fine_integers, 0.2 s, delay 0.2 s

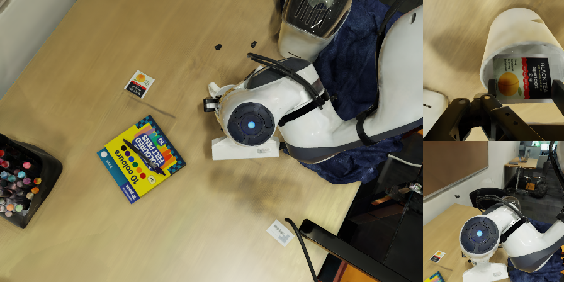R 657 102 105, 24 -40 -88, 86 51 0, 62. Camera 538 436 980, 13 -24 -96, -88 -47 0
65695,10150,10541,13392,23422,-3320,6244

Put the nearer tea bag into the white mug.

65716,10066,9833,13402,23434,-3315,2172
